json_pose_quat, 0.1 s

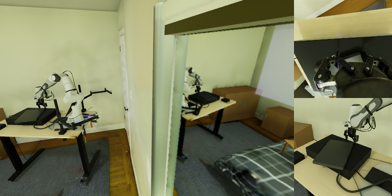R 618 -169 91, 12 -1 -99, -99 8 -12, 84. Camera -1005 1660 999, 3 -93 -37, -100 -3 0
{"arm": {"position": [0.618, -0.169, 0.091], "rotation": [0.042, -0.677, 0.734, -0.044], "gripper": 0.084}}

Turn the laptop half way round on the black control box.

{"arm": {"position": [0.684, -0.154, 0.096], "rotation": [0.048, -0.723, 0.687, -0.046]}}
